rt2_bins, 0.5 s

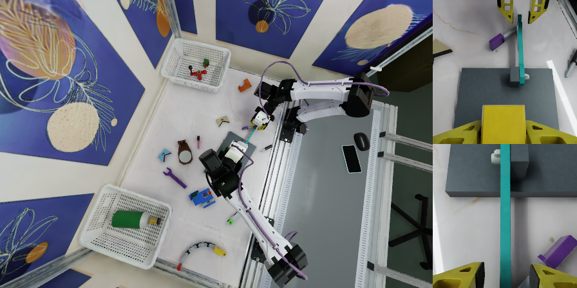R 184 -214 63, 19 64 -74, 96 -27 1, 27. L 257 -28 178, -17 -73 -66, -97 23 0, 22. Camera 293 115 847, 8 -22 -97, -95 -31 -1

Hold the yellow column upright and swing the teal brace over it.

0 128 130 114 128 129 128 179 128 128 128 128 128 128 255
